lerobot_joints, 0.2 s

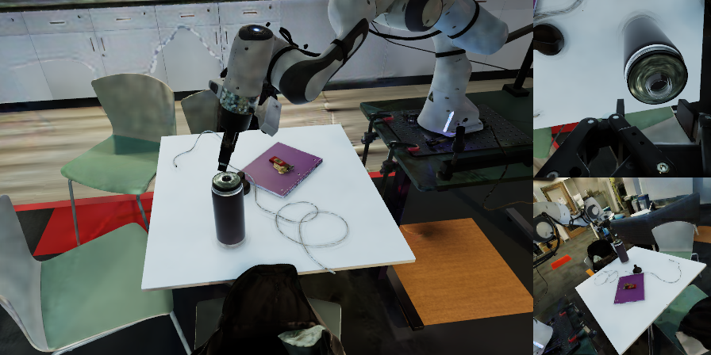R joints 20 56 6 -56 -17 123 45, 780 290 271, 23 -8 -97, 27 96 -1, 58. Camera 813 1122 860, -13 -78 -61, -99 17 0
{"j1.pos": 19.6, "j2.pos": 55.8, "j3.pos": 5.6, "j4.pos": -56.1, "j5.pos": -16.8, "j6.pos": 122.6, "j7.pos": 44.8, "grip.pos": 67}

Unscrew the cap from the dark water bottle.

{"j1.pos": 20.1, "j2.pos": 57.1, "j3.pos": 6.2, "j4.pos": -53.6, "j5.pos": -16.3, "j6.pos": 121.6, "j7.pos": 43.0, "grip.pos": 66}
